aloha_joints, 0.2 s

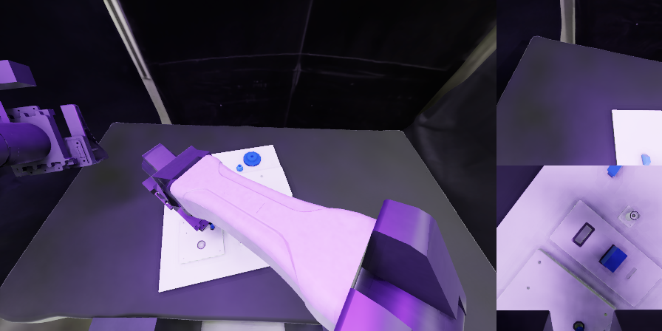R joints 52 121 99 -55 0 0, 260 80 51, 15 18 -97, 78 -62 0, 10. L joints 12 73 72 -40 0 -1, 338 320 218, 73 15 -66, 21 -98 1, 73. Camera 121 -17 510, 57 0 -82, 1 -100 0
[0.206, 1.280, 1.255, -0.697, 0.008, -0.016, 0.99, 0.899, 2.111, 1.735, -0.957, -0.002, 0.002, 0.13]

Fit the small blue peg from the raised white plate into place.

[0.206, 1.280, 1.255, -0.697, 0.008, -0.016, 0.99, 0.901, 2.124, 1.738, -0.960, -0.004, -0.004, 0.00]
